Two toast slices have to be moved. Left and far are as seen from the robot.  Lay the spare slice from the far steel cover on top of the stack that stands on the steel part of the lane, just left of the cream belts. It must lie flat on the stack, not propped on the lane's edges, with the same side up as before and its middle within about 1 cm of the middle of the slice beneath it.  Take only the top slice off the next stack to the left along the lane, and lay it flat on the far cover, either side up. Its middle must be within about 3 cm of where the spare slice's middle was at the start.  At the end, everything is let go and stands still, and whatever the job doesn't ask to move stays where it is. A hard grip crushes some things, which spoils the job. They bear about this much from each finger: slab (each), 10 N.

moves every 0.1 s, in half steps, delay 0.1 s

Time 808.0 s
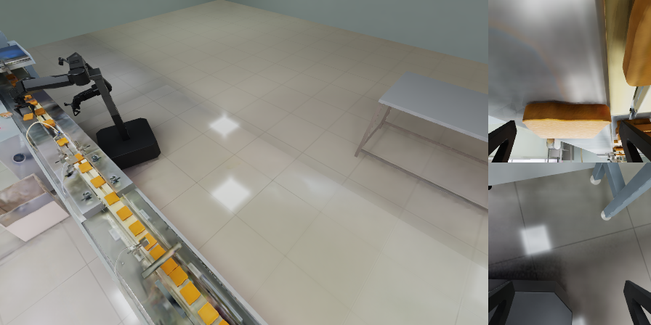C546 R027875793450584478446489583099e111820853 L005810694527585454587499550092e057730703

L522416499495502501500
L546416504494502499500
L571422504499504495500
L578426496
L557460498
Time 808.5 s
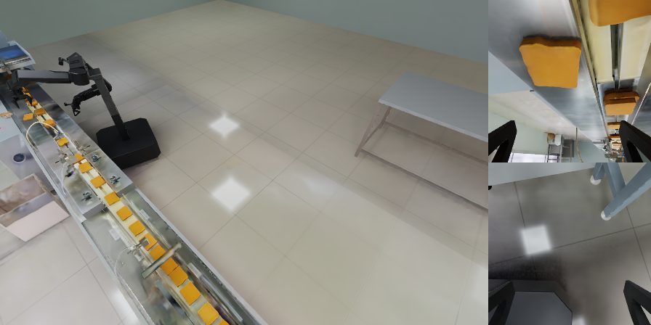C546 R027875793450584478446489583099e111820853 L012790697525584452587503550092e061711700

L529486498
L512506500
L511506497
L509506496
L509504496
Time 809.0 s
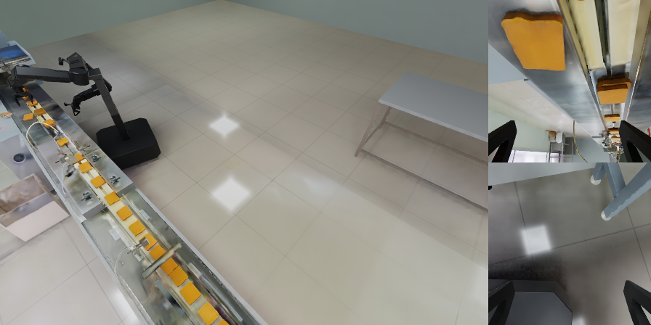C546 R027875793450584478445489583099e111820853 L016786696525583451587502548092e065704698

L507504495
L506502494
L502502497
hold
hold
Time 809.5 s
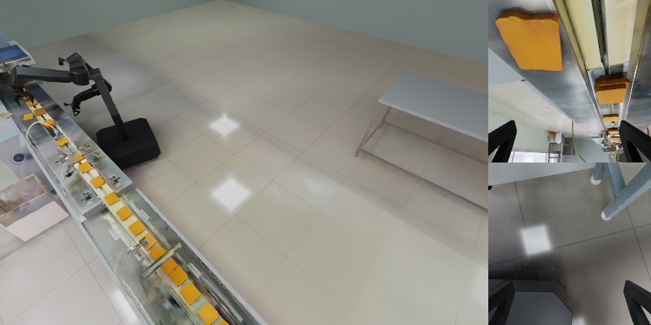C546 R027875793450584478445489583099e111820853 L017786696526584451587501549092e065704697

hold
hold
hold
hold
hold
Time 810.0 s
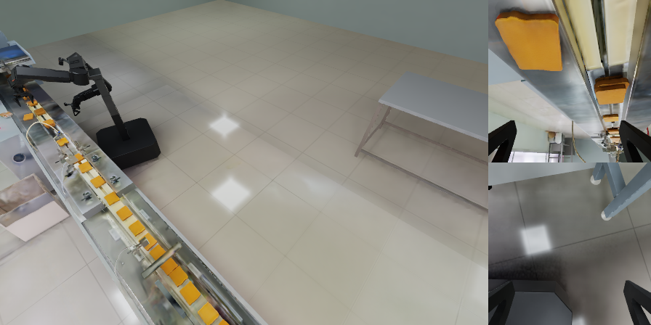C546 R027875793450584478445489583099e111820853 L017786696526584452587501549092e065704697

hold
hold
hold
hold
hold
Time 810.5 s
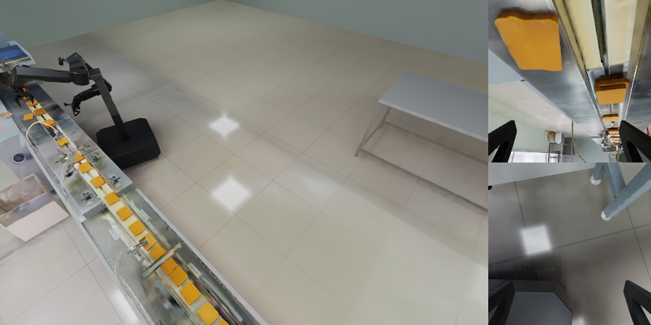C546 R027875793450584478445489583099e111820853 L017787696526583451587501549092e065704697

done
